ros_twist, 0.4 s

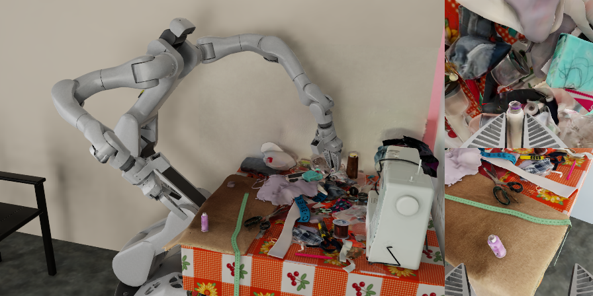R 176 -415 155, 54 41 -74, 53 -85 -8, 119. L 640 244 98, 21 32 -92, -84 55 0, 18. Base. Camera 736 -1659 865, -29 89 -34, 95 31 0

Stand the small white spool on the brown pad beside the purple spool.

right_twist: {linear: {x: 0.000, y: 0.000, z: 0.000}, angular: {x: 0.00, y: 0.00, z: 0.00}}
right_gripper: {position: 0.119}
left_twist: {linear: {x: -0.101, y: -0.202, z: 0.092}, angular: {x: -0.67, y: 0.33, z: -0.02}}
left_gripper: {position: 0.013}
cmd_vel: {linear: {x: 0.000, y: 0.000}, angular: {z: 0.000}}
